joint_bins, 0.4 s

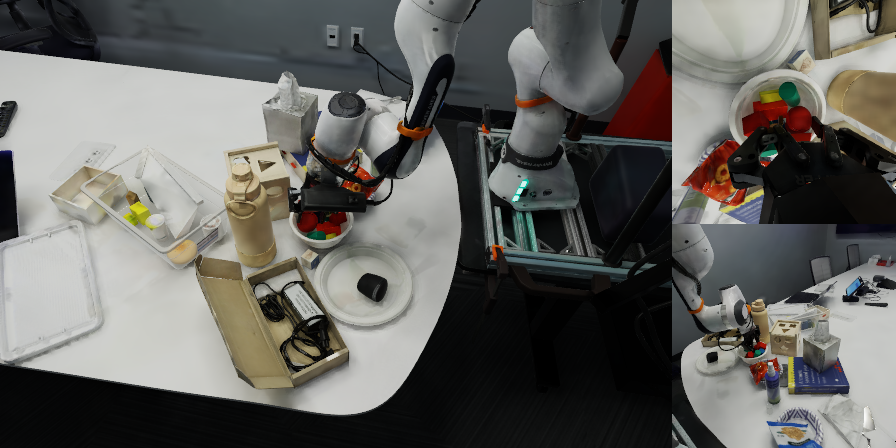R joints 36 22 -13 -137 -18 172 113, 504 215 58, 26 -1 -97, 91 33 24, 54. Camera 319 928 857, 11 -66 -74, -99 -16 0

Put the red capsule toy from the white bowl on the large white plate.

128 128 128 128 128 129 128 129
